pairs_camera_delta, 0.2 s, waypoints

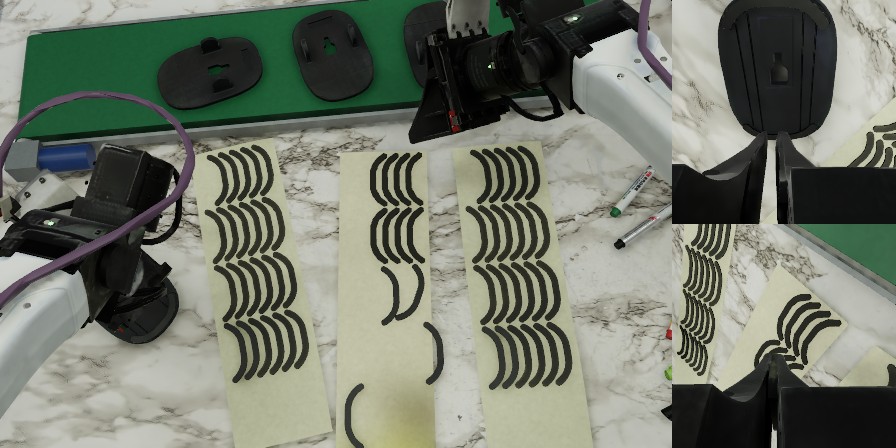R 89 -104 852, -65 10 76, 73 -23 65, 0. L -217 78 844, -30 10 95, 63 -72 27, 9. Camera 852, -9 -38 -92

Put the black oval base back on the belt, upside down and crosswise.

R: rotation rx=+0.1 ry=+0.0 rz=+0.1 | L: position x=+2 y=+0 z=+7 rotation rx=+1.5 ry=-0.8 rz=-0.4 grip=-1
